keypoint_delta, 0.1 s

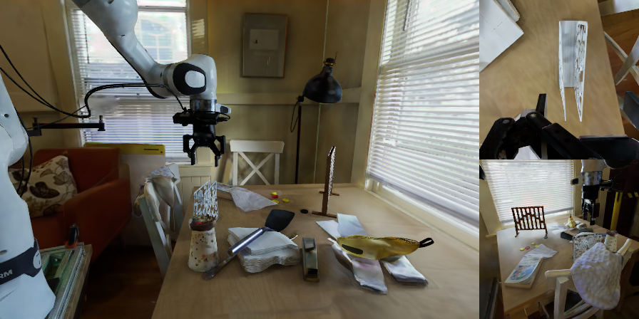R -118 192 787, 0 100 0, -98 0 20, 80. Camera 424, 0 21 98, 100 -1 0

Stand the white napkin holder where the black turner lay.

R504533503504500499495500500
